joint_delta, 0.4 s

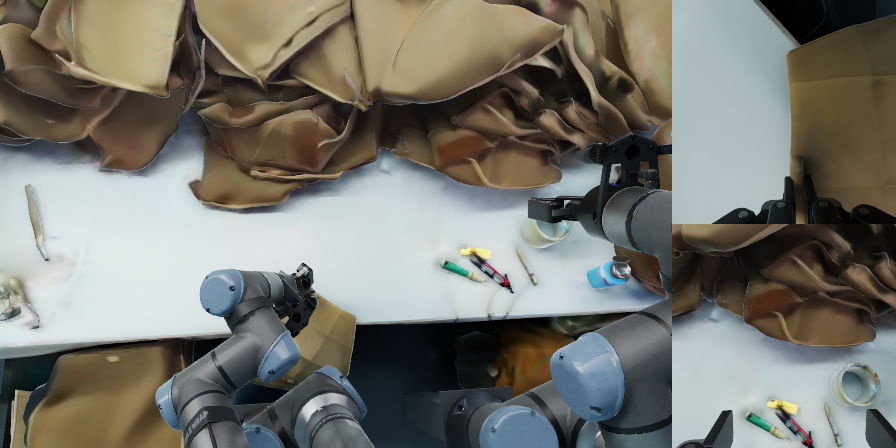R joints -71 -54 -113 -78 81 15, 373 -285 402, 44 -1 -90, 2 -100 2, 88. L joints -58 -68 -152 -58 64 165, 307 126 57, 12 -44 -89, -72 58 -38, 9. Camera 140 108 1096, 29 -5 -95, -6 -100 3

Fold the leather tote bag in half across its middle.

L512489486520495514491
